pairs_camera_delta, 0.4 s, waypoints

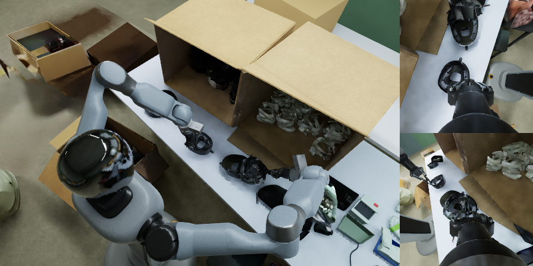R 351 194 1245, -35 7 93, 92 -13 36, 23. L -26 91 1360, 19 59 79, -45 76 -46, 10. Camera 1276, 0 -52 -85

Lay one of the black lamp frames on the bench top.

R: position x=+0 y=-1 z=+1 rotation rx=+0.1 ry=-0.1 rz=-0.1 grip=-1 | L: position x=+0 y=+0 z=+7 rotation rx=+0.2 ry=+0.0 rz=+0.2 grip=-10
